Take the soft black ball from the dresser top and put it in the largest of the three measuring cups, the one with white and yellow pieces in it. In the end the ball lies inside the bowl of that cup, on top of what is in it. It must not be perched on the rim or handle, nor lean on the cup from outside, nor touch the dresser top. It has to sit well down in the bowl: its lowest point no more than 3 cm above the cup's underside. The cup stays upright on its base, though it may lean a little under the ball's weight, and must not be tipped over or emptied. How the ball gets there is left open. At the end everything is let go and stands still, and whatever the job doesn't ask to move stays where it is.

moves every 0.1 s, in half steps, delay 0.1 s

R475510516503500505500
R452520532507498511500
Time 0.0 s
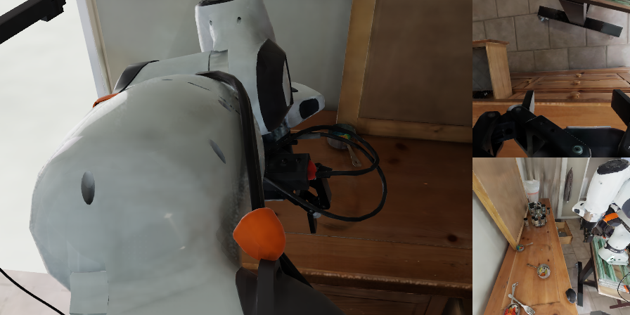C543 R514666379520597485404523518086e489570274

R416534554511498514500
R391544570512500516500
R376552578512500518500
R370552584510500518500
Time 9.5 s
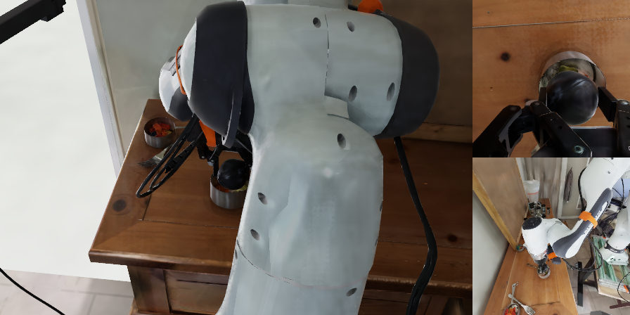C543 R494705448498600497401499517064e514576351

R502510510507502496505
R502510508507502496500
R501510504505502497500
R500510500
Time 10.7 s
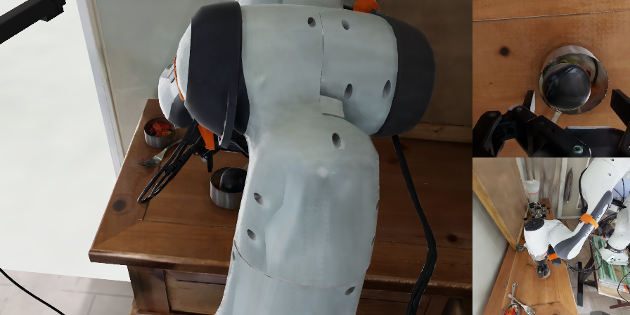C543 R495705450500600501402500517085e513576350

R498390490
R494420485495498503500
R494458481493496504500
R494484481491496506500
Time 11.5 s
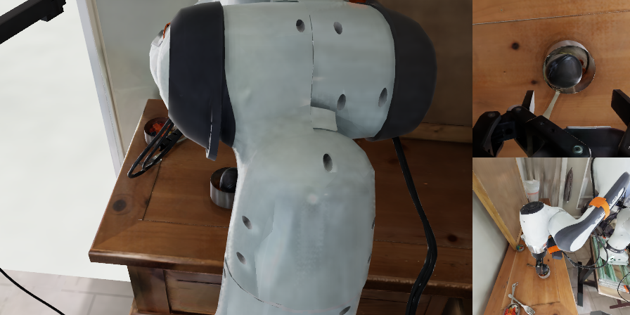C543 R495691450502600501402501519086e511571344

R498492500
R498494500
R498496500
hold
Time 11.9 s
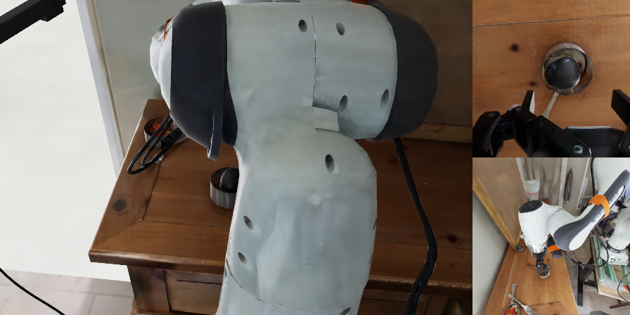C543 R494690449500600500401500517086e511571344

hold
hold
hold
hold
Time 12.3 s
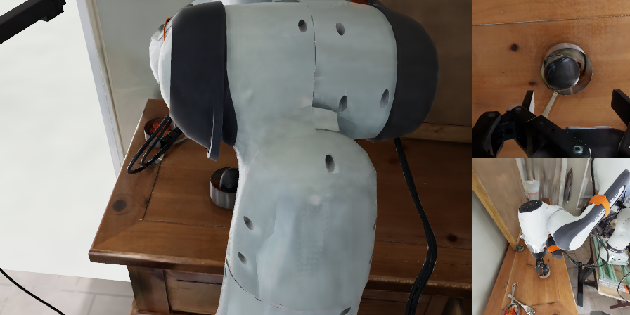C543 R494690449500600500401500517086e511571344

hold
hold
hold
hold
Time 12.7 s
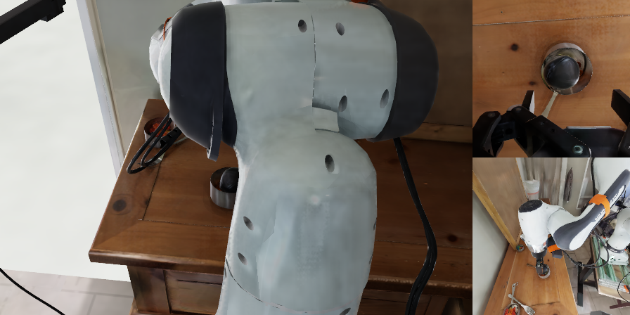C543 R494690449500600500401500517086e511571344

hold
hold
hold
hold
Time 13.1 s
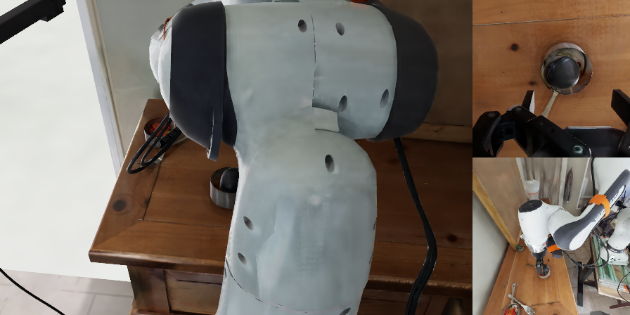C543 R494690449500600500401500517086e511571344

done
